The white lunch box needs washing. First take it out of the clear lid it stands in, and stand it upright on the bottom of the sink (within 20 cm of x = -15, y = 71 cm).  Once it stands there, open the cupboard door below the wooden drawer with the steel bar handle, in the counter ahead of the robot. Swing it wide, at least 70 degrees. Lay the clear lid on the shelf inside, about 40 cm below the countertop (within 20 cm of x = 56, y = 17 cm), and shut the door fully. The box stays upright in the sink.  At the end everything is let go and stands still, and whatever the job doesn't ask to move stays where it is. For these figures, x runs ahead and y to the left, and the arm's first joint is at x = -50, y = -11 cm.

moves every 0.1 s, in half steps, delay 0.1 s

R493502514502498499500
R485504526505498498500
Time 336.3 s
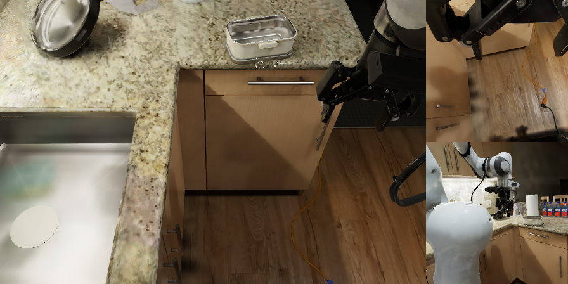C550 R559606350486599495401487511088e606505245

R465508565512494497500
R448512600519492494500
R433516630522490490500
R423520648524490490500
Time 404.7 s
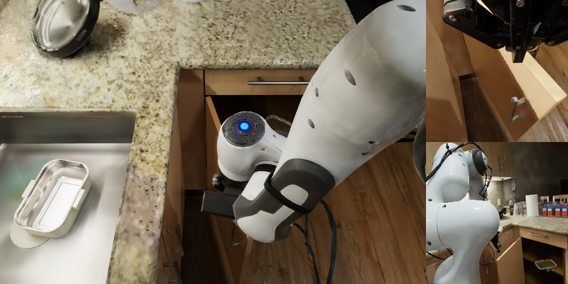C550 R517687363502598520402498520000e559535297

R469592520500484496500
R474588525502486499500
R482566530503486501500
R493544534503486503500
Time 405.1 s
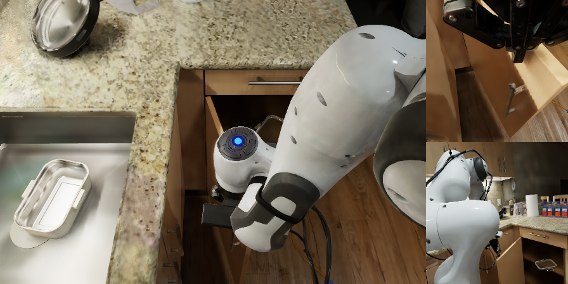C550 R518697362505598519402501518000e556540300

R497528538503488503500
R501518537503488503500
R494514531503488501500
R486514522503486501500
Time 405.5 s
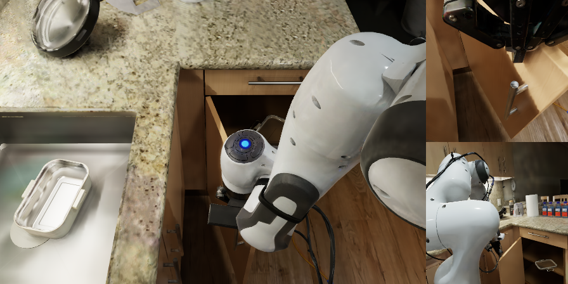C550 R521699364505598519402501518000e555543302

R477514517503486501500
R473514514503486503500
R473514514503486503500
R473514514503488501500
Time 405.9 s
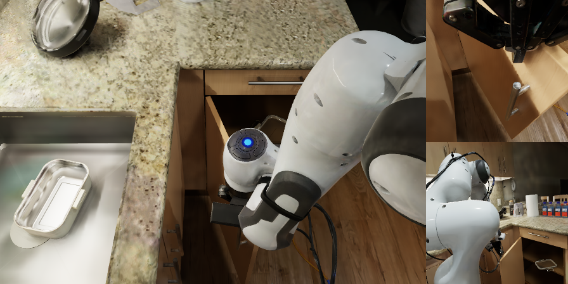C550 R521699365504598520401501517000e555543302

R478514514501490502500
R481512513501494502500
R485510511
R492506506
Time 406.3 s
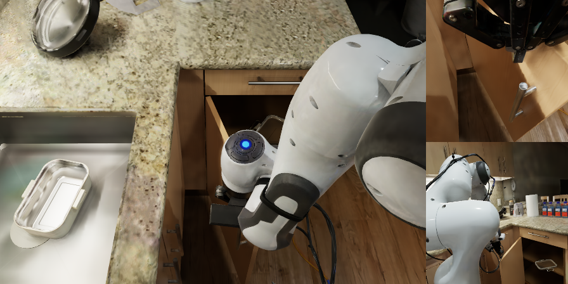C550 R520701366503598521401500513000e555545303

R495502502
hold
hold
R501496497
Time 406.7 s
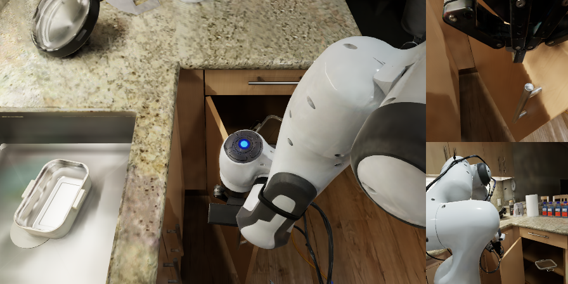C550 R518702367502598521401500513000e555546304

R503498497
R503498497
R503496497
R503498497
R503498497
R503496497
R503498497
R503498497
R503498497
R503496497
R503496497
R501496497
R502496499
R500496500
R517496504
R532496508
R574498524502498499500
R607498540503494501500
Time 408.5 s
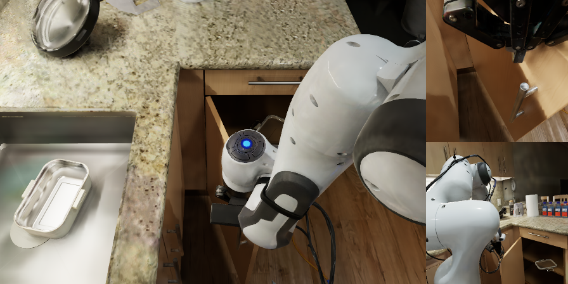C550 R521702367503598520401500513000e556545305

R646498564504492500500
R674498583506492499500
R680496602510492498500
R676496613513492499500
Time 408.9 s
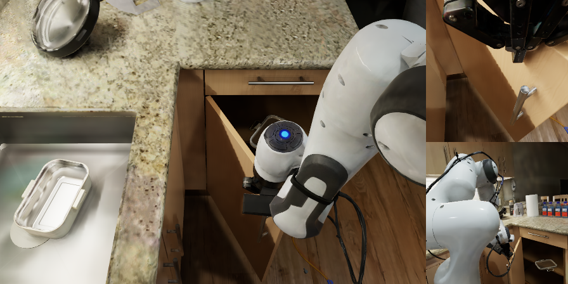C550 R540702375502598522401500511000e563544311

R659498622514492498500
R643504631517490499500
R626510648519490498500
R614516664523488498500
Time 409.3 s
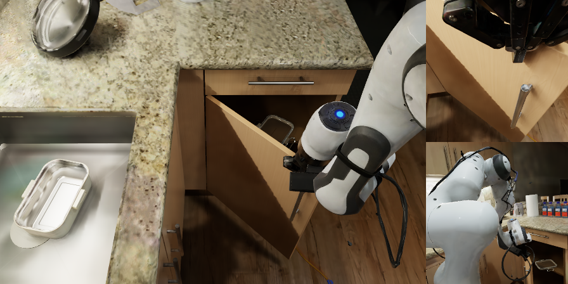C550 R566699392502596528400500509000e576545320

R596522674525488498500
R584526677525488498500
R565528668525490498500
R548528658523490498500
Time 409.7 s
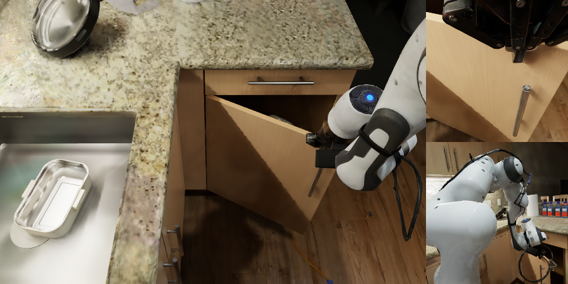C550 R585697417503592539400500506000e587552329

R529530640522490501500
R516530626521490502500
R509530614520490500500
R506528607520490500500
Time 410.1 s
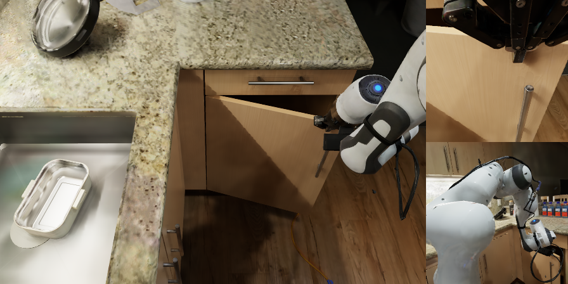C550 R591698432502588547400500505000e592560333

R501526602520490500500
R499526601520492500500
R497524597518492501500
R495524592518492501500
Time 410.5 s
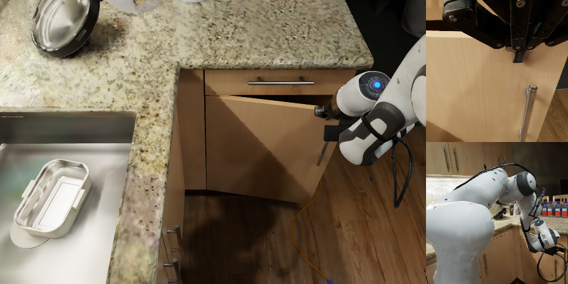C550 R593698445502585553400500503000e595568336

R493524578516492502500
R491524565513494501500
R490524552511494500500
R488524547509494500500
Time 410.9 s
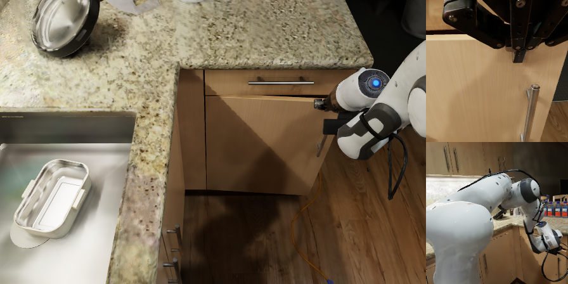C550 R594698454501582558400500501000e597574338

R488524542507496501500
R489522540506496499500
R491522534504496500500
R490522531
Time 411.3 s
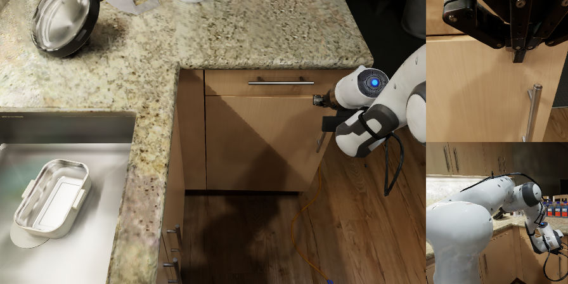C550 R594698459500580560400499501000e599578338

R491522524
R490524517
R490524513
R490524511
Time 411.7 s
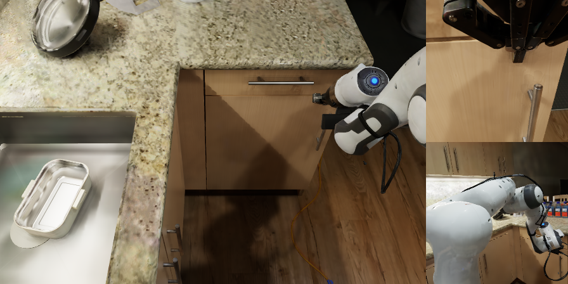C550 R594698460499579561400499500000e600580339

R491524508
R491522508
R491518510
R495512509
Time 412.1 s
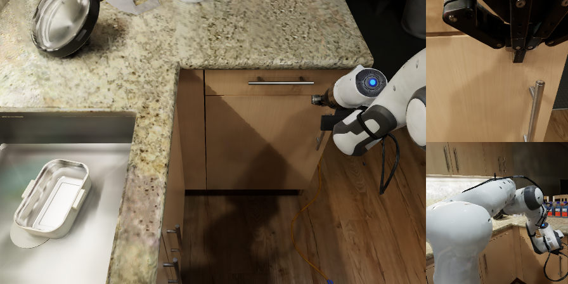C550 R593700460499580560400499499000e600581339

R498504510
R500496509
R500492509
R500490509
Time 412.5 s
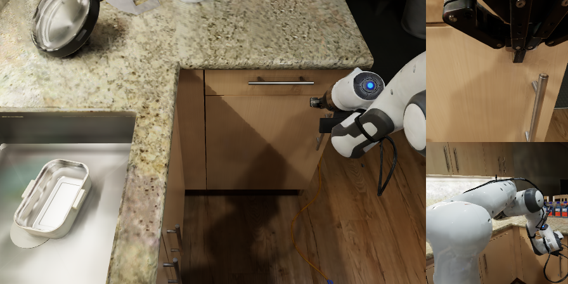C550 R592702460499580560400500499000e600584339

R500490509
R500486504
R501484497
R500476480503500501514
R502468464503500501511
R501456443502502499519
R506450423499502498510
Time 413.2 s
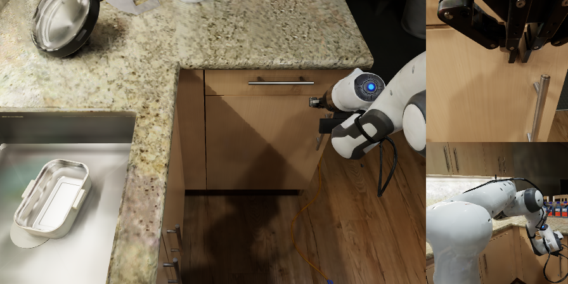C550 R592701460498578562400499498013e598582339

R505446406497504499519
R507444396496504500510
R510446399496506500516
R513448405495508502507
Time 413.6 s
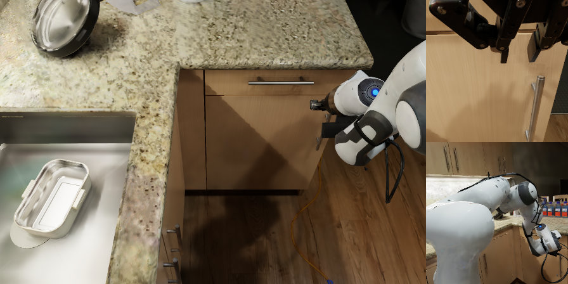C550 R591697453498578563400501496031e593577337

R514454417495508502508
R513460431495508502500
R514466443496508502500
R512472453497508503500
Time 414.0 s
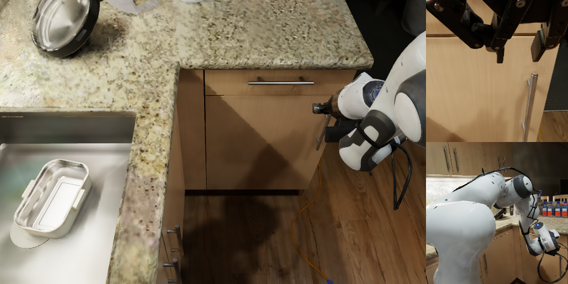C550 R591694447498578562400501496040e590570336

R511474460497506503500
R508476464499506503500
R509476466499506503500
R510476467499506503500
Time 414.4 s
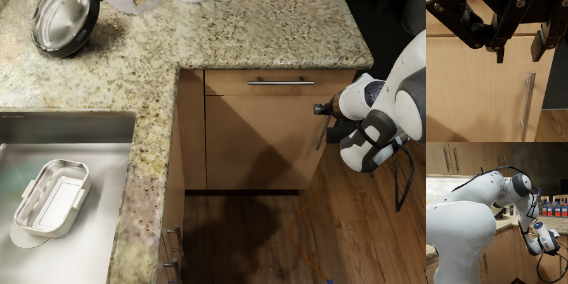C550 R591693446498578562400501496040e589568335

R509484466496506502500
R513496464494506501500
R513512466494504501500
R513520470493504499500
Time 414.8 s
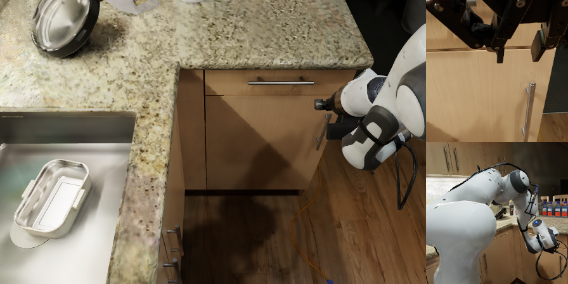C550 R591688444499578563400500498040e588565334

R511520480
R506514493
R501506502
R499502507
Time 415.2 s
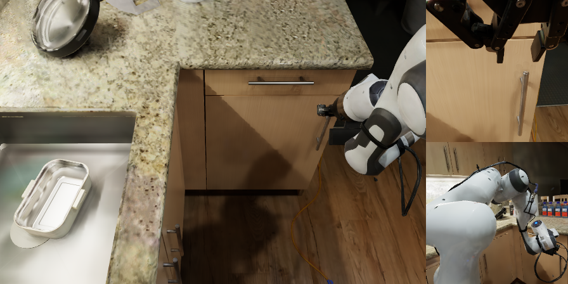C550 R593691441500579561400500499040e588564333

R499502507
R499502507
R499502507
R501502506
R501502506
R501502506
R502504504
R502504504
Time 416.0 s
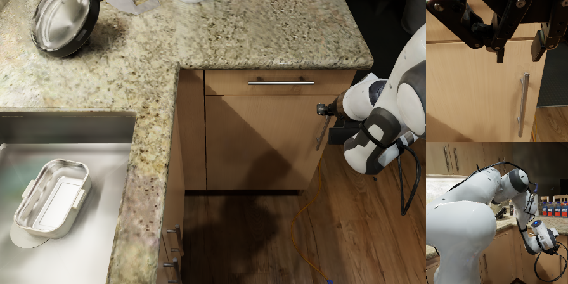C550 R592690441500579561400500500040e587564333

R501506502
R501506502
R500504500
hold
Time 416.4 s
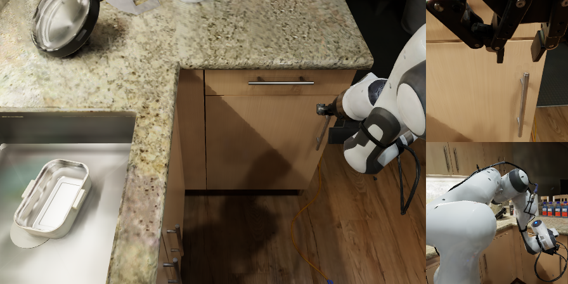C550 R592691441500579561400500500040e587564333

hold
hold
hold
hold
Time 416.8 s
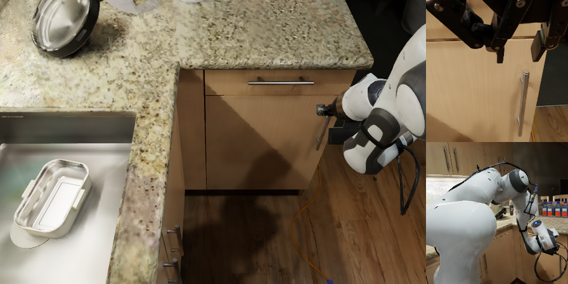C550 R592691441500579561400500500040e587564333

hold
hold
hold
hold
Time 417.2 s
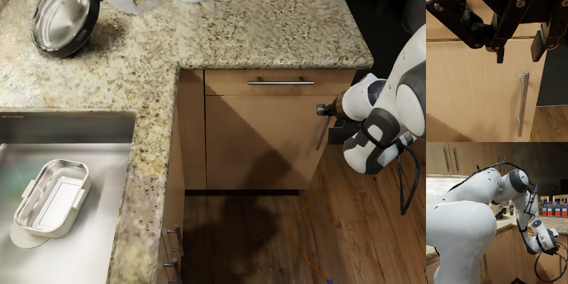C550 R592691441500579561400500500040e587564333

hold
hold
hold
hold
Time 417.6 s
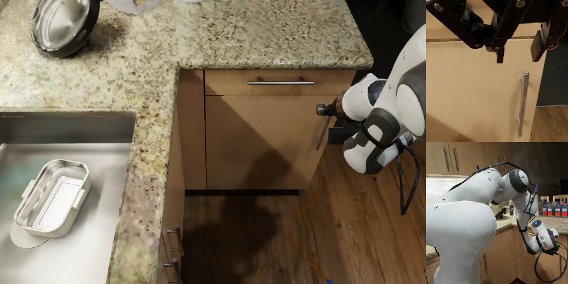C550 R593691441500579561400500500040e587564333

hold
hold
hold
hold
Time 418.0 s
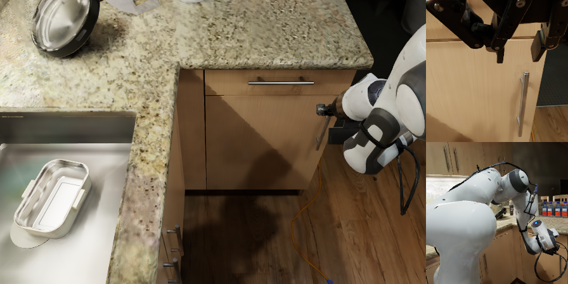C550 R593691441500579561400500500040e587564333

done
